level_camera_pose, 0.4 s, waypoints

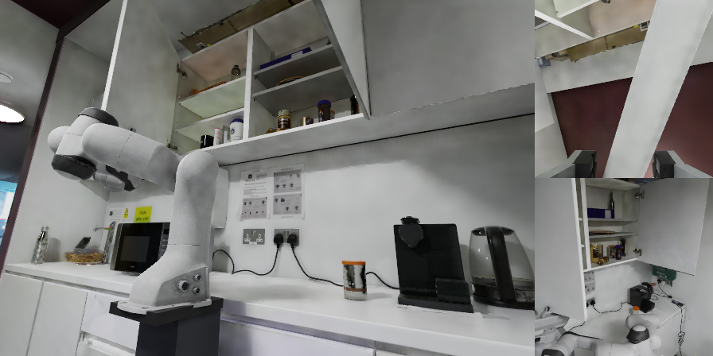R -649 -500 1096, 23 -94 -24, -90 -30 31, 40. Camera 158, -1 -25 97, 100 -3 0
R338375524523406476410470531040

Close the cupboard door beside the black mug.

R351375524524406477408471524040
